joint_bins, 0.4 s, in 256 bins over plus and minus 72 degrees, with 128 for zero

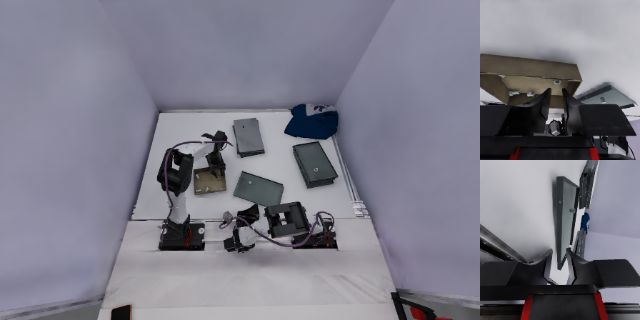R joints 99 124 65 -55 65 34, 101 -32 26, 92 -2 -39, 38 -13 91, 32. L joints -25 111 77 -56 0 -42, 285 149 39, -1 0 -100, 30 -95 -1, 27. Camera -167 40 969, 50 -1 -87, -1 -100 0

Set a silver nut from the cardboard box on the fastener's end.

128 126 126 130 128 126 91 128 128 128 128 128 128 75
